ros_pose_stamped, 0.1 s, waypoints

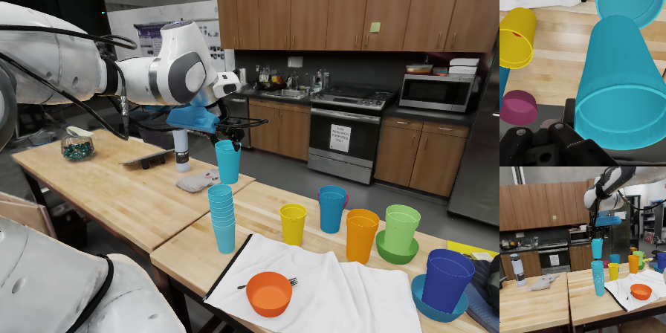R 481 162 361, 38 0 -93, 2 100 1, 73. Camera -131 -300 660, 76 48 -43, 51 -86 -5
pose: {position: {x: 0.4810, y: 0.1623, z: 0.3612}, orientation: {x: 0.012, y: 0.981, z: 0.002, w: 0.192}}
gripper: {position: 0.0733}

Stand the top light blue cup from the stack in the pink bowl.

pose: {position: {x: 0.5477, y: 0.1213, z: 0.3509}, orientation: {x: -0.008, y: 0.981, z: -0.001, w: 0.195}}
gripper: {position: 0.0333}
